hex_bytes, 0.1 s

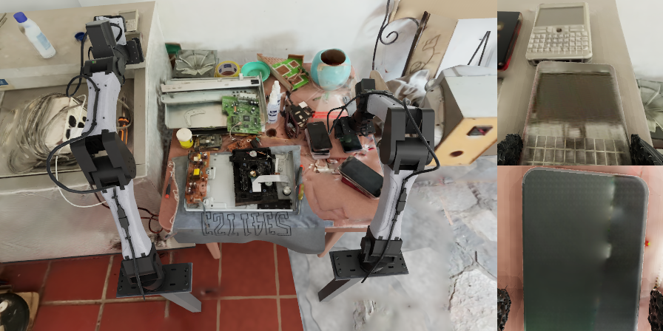R 345 876 672, -4 97 24, 99 1 13, 88. L -393 586 808, -9 39 92, 100 0 9, 68. Camera 895, -2 85 53, 100 2 0

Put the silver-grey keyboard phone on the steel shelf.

8008008008008008001418077FF80180080080063C
